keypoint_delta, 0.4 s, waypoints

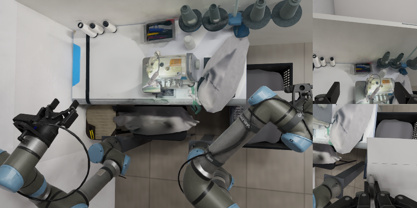R 205 1086 0, -30 95 1, 95 30 10, 9. L -538 710 34, 14 63 76, 99 -14 -7, 87. Camera 1655, -28 96 3, 96 28 0

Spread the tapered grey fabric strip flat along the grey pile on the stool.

R494453498510504510493498504 L509483499502481512503482515
